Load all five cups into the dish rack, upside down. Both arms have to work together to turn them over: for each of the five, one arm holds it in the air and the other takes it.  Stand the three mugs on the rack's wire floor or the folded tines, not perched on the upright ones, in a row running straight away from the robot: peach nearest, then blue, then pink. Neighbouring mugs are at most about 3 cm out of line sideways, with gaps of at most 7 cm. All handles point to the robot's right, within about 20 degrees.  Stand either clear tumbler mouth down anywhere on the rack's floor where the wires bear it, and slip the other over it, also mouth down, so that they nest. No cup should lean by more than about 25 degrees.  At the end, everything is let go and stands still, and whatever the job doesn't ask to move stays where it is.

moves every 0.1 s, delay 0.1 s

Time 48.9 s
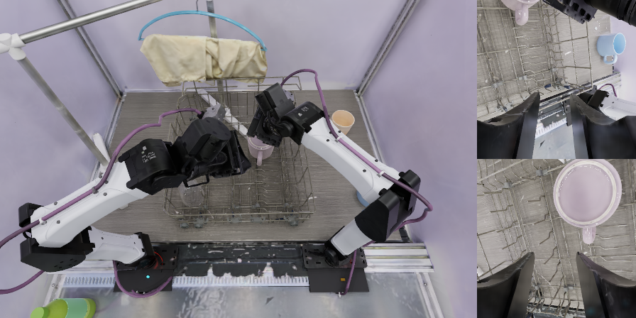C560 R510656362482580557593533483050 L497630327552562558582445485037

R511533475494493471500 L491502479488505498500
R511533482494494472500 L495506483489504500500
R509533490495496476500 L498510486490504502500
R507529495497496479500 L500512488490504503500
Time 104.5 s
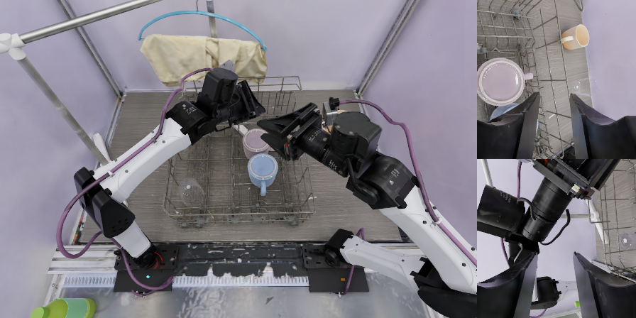C560 R510612336436528572531595491043 L510633375554546570575435485037

R504564487496496462505 L511484493502510495500
R507562487496495463506 L510485493502510495500
R509560487496495463500 L508488494502508496500
R511557488497494463500 L506495495500506497500
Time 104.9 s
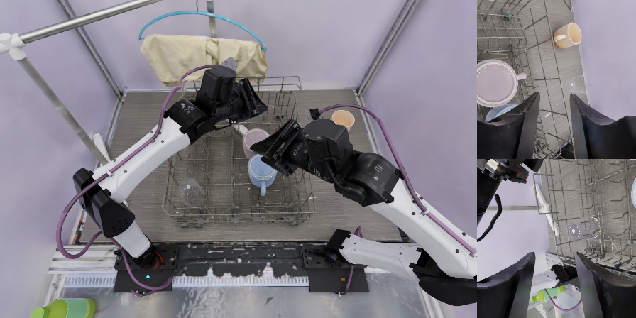C560 R509630332445553565561578488050 L512629374559542568572433479037

R513555488497494463500 L504499496499504499500
R515552489498493463500 L502501497
R516550490498493463500
R516546491499493464500 L499503500
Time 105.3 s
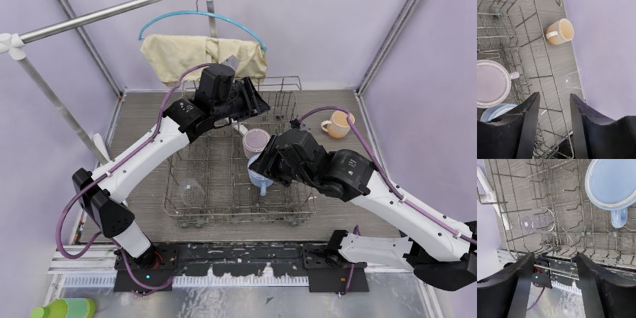C560 R510644329458570558581557489050 L513628373563541566569432476037

R516543492499493465500 L499503500
R517538495500494467500 L499503501
R517533497501494469500 L499503500
R516528500502494472500 L499503500
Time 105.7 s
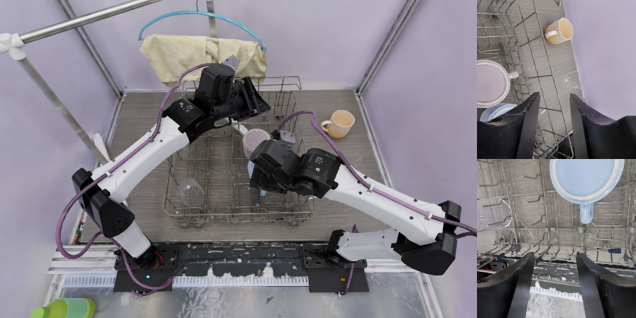C560 R512659326480583552596527494050 L514628373563541566569432476037

R514524501502494474500 L499504500
R511521504502495478500 L499504500
R508519506503495481500 L500503500
R509519509503496486500 L500503500
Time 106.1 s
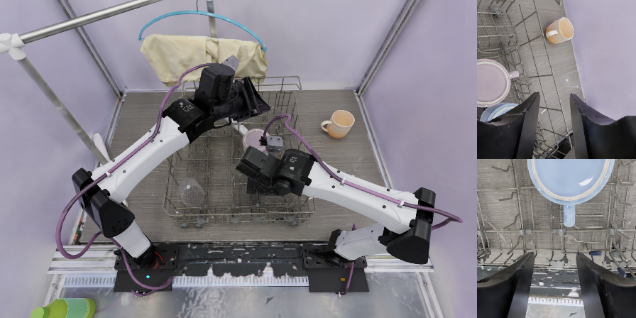C560 R513667326493587549600509498050 L513629373563542566570432477037

R510519510503497490500 L500502501
R510515509503498492500
R510513506503499493500
R510508505503500494500
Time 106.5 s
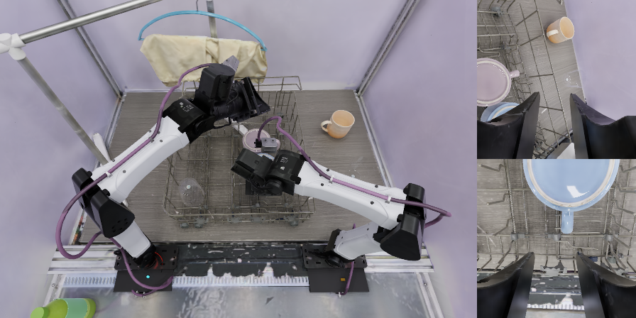C560 R513670327495587549600505501050 L513629373563542566570432477037

R510507504502500494500
R511508503502500493500
R511508503502500493500
R509507502502500494500
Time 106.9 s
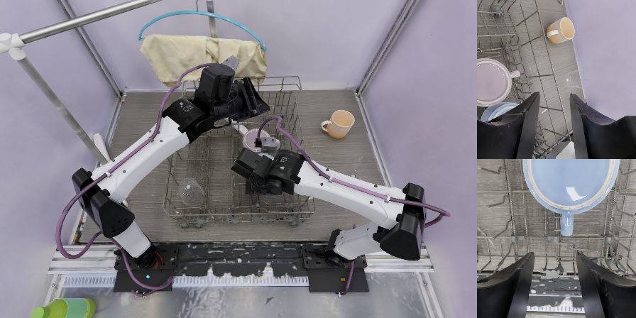C560 R513670328496586550600504501050 L513629373563542566570432477037

R507505501501500495500
R504502501
R502500500
hold
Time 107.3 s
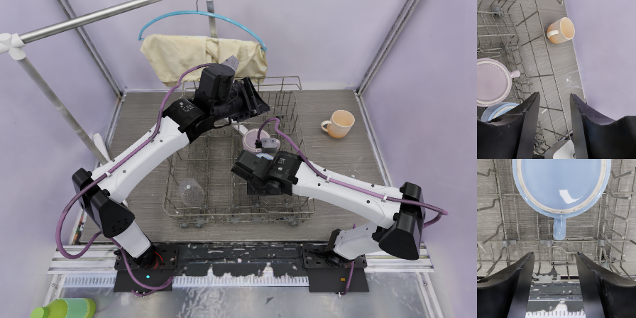C560 R515672329499586552600500501050 L513629373563542566570432477037

R501500498
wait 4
R499507506503501502500
R498514512507502503500
R499521516506501502500
R497521519505501503500
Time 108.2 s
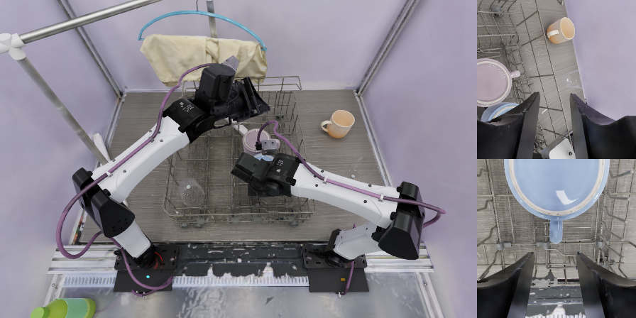C560 R516677329502585552600497501050 L513629373562542566570432477037

R495515521504501504500
R495515520504501504500
R497515516502500502500
R499515513
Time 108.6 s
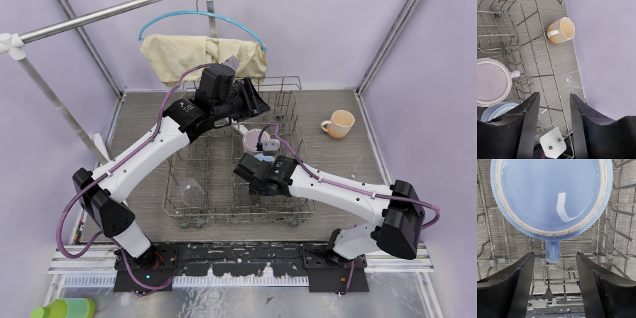C560 R517682333502584554600498499050 L513629373562542566570432477037

R498509510
R497505507
R495501505
R495501504
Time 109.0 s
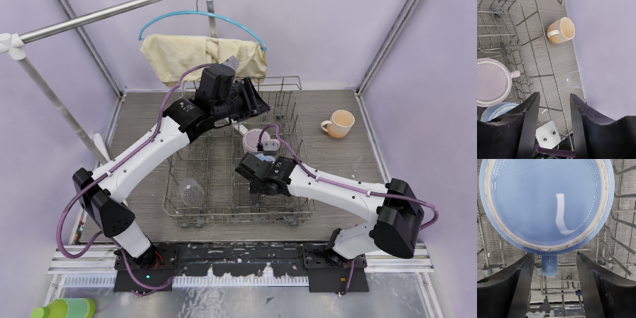C560 R517684335502584554600497500050 L513629373562542566570432477037

R496501503500500502460
R497502503500501502460
R497502502500501502461
R498502501500501501485
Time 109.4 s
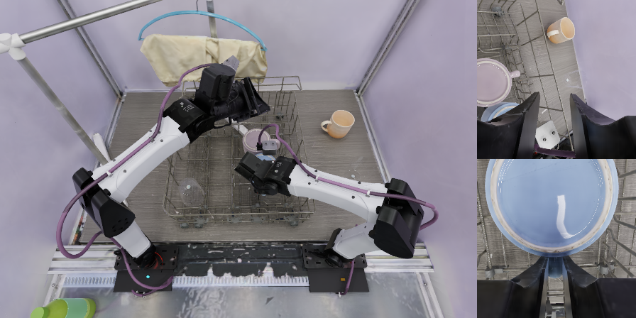C560 R517684335502584555600498500016 L513629373562542566570432477037

R498502501500499501485
R498502501499498501485
R499498500499491500490
R500494498498485500490
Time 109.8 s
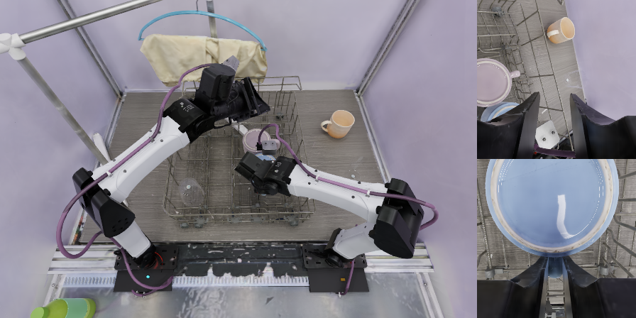C560 R517684336501584555600498501016 L513629373562542566570432477037

R502488497498476500490
R504482496498470500490
R505481497499465501490
R503480498500461502490
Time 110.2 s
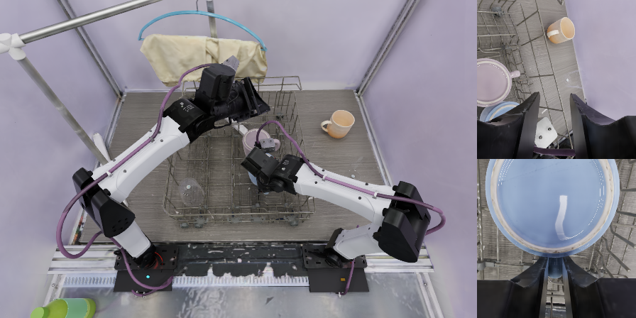C560 R520683336492586550598497521016 L513629373562542566570432477037

R502482501501459504490
R500483503502458505490
R499484504502457505490
R497485504502457505490
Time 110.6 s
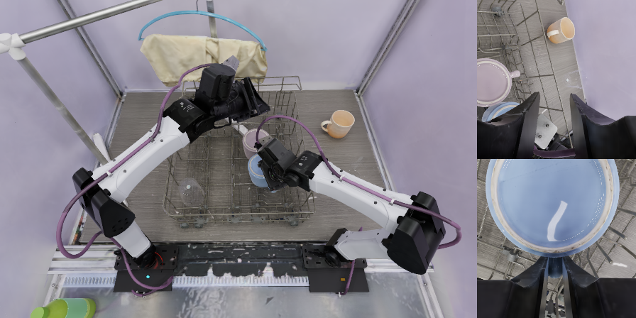C560 R524682338477588542586498551016 L513629373562542566570432477037

R496485504502456506490
R496485505503457506490
R495485505502457506490
R494485506502457506490
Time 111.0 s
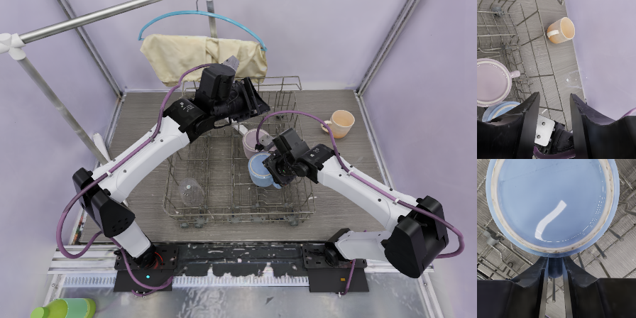C560 R528682341464588531565499576016 L513629373562542566570432477037

R492484507501458505490
R492484507501459506490
R495483512503462504490
R496483512503465505490
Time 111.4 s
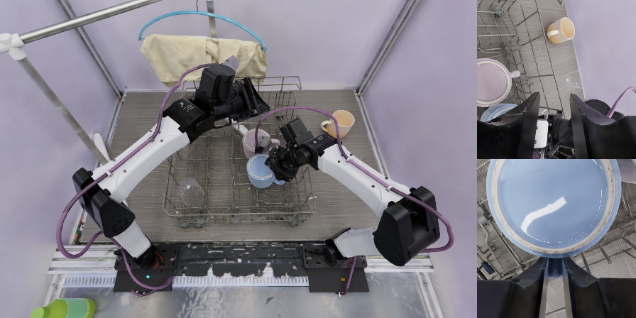C560 R529683343454588513537506593016 L513629373562542566570432477037

R497482514505468504490
R500482515506472504490
R499484512505476504490
R499487516507478504490
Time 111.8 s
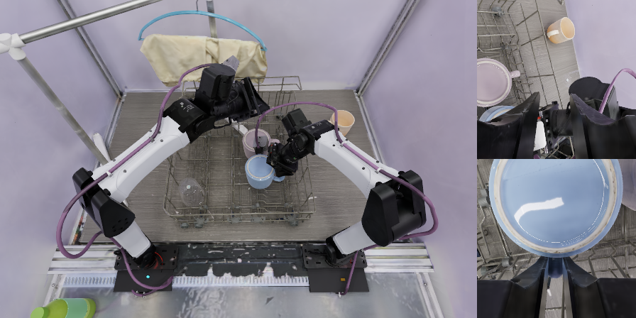C560 R529682347451587500512506599016 L513629373562542566570432477037

R498492515506484504490
R497496515507487503490
R499500515507491502490
R500504513506495501490
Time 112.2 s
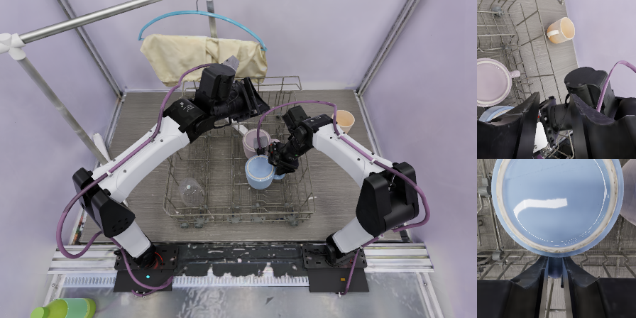C560 R528683347448585493500508600016 L513629373562542566570432477037

R500503513506497501490
R500503513506497500490
R500502513507497500490
R500502513507497500490
R500502513507497500490
R500502513507497500490
R500502513507497500490
R500502513507497500490
R500502513507497500490
R500502513507497500490
R500502513507497500490
R500502513507497500490
R500502513507497500490
R500502513507497500521
R500502513507497500521
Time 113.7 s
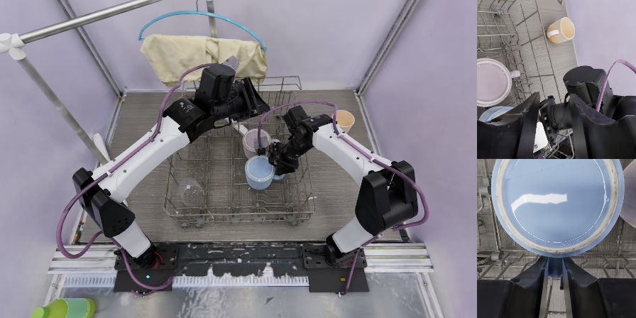C560 R528683348447585492499509600016 L513629373562542566570432477037

R501502511506497499519
R501501507504497499500
R509490507503497499500
R517479505502497498500
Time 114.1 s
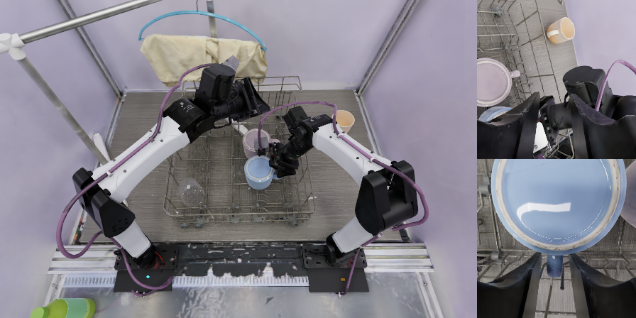C560 R529684347447585492498508600034 L513629373562542566570432477037

R528462506504503498500
R537449506505510497500
R544445507508519497500
R548442506510527497500
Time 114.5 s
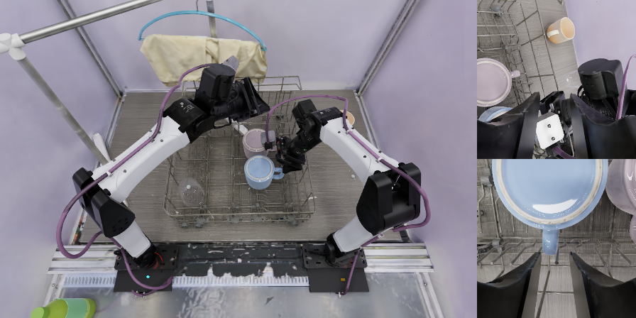C560 R538676352449586499506504600035 L513629373562542566570432477037

R541445505509531500500
R536451502505533501500
R532461507501534502500
R532469513499535503500
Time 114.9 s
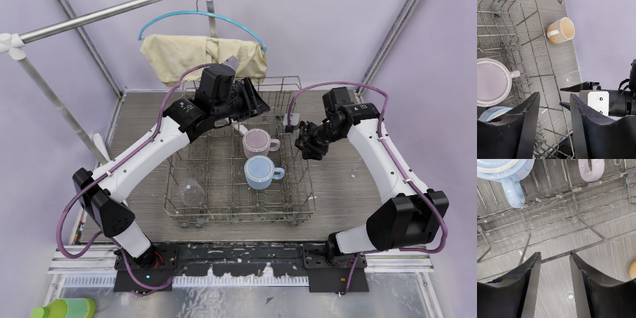C560 R552663357455586525535492593035 L513629373562542566570432477037

R531476517499535504500
R531480522499536504500
R531486527499536504500
R531489531499536504500
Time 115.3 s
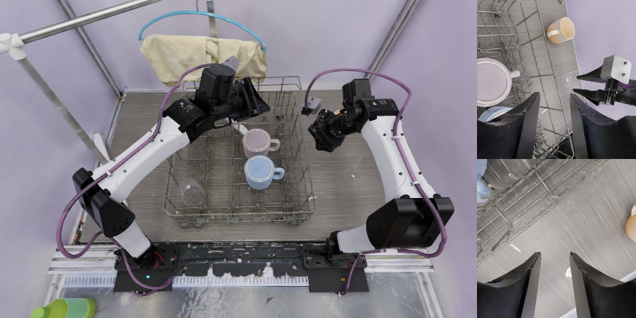C560 R564660364466586538564491576035 L513629373562542566570432477037

R532492533500536505506
R532492534501536505506
R533493534502536505506
R533494535503537505500
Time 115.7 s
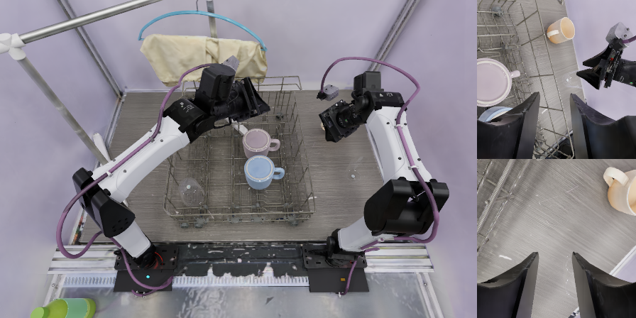C560 R576662374480587545586493551041 L513629373562542566570432477037

R533496535504537505500
R534496536504537505500
R534497535505535505500
R534497535506535505500
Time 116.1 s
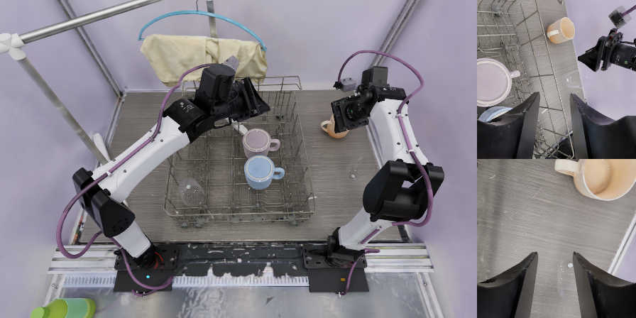C560 R586666382494587549597493524042 L513629373562542566570432477037

R532498531507532505505
R529497529507531505505
R526495527507528504506
R524494526507526504500
